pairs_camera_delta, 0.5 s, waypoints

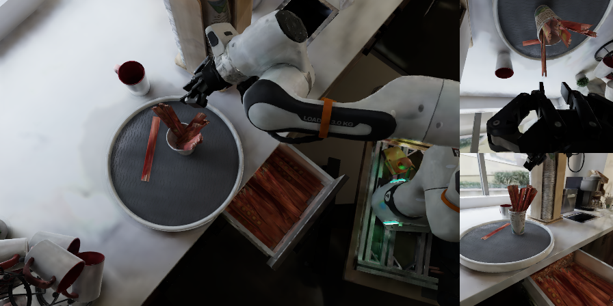R -108 -147 855, -64 22 73, -18 89 -42, 31. Camera 1131, 0 -24 -97

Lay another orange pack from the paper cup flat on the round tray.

position x=-41 y=+24 z=+84 rotation rx=-0.2 ry=-1.7 rz=+0.8 grip=-1
